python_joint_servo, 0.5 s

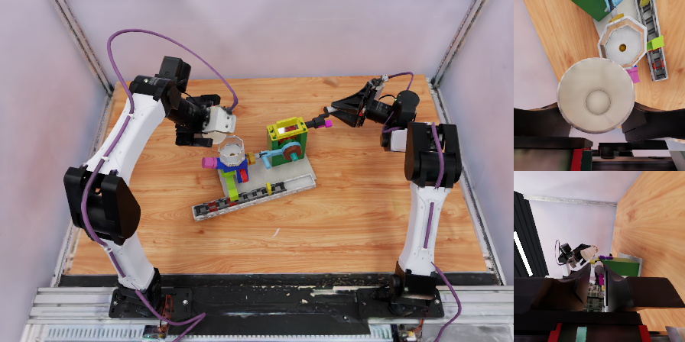R joints -6 137 80 63 -69 94, 512 -185 149, 44 90 4, 6 1 -100, 25. L joints -14 102 99 -65 21 86, 399 180 205, 26 -42 -87, -92 16 -36, 75. Camera -179 3 955, 51 4 -86, 1 -100 -4
right.servo_j([-0.106, 2.386, 1.402, 1.100, -1.211, 1.633])
right.gripper.move(0.025)
left.servo_j([-0.239, 1.783, 1.735, -1.127, 0.360, 1.503])
left.gripper.move(0.075)

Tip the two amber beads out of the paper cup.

right.gripper.move(0.024)
left.servo_j([-0.238, 1.778, 1.769, -1.155, 0.415, 1.494])
left.gripper.move(0.069)
